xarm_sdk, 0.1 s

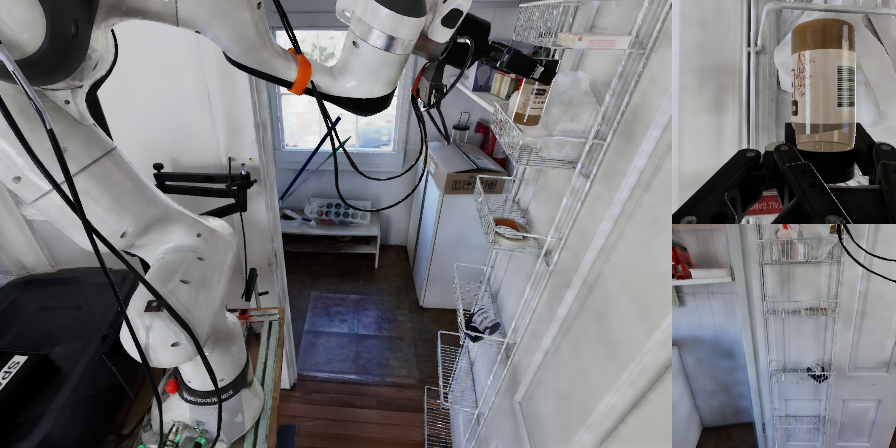R 564 190 582, 93 -16 -33, 16 99 -1, 44. Camera 185 -378 661, 6 84 -53, 100 -7 1
arm.set_servo_cartesian([563.6, 190.2, 581.8, -178.2, 70.6, 172.2])
arm.set_gripper_position(423)

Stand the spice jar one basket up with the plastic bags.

arm.set_servo_cartesian([592.7, 189.0, 582.0, -180.5, 71.7, 171.4])
arm.set_gripper_position(32)
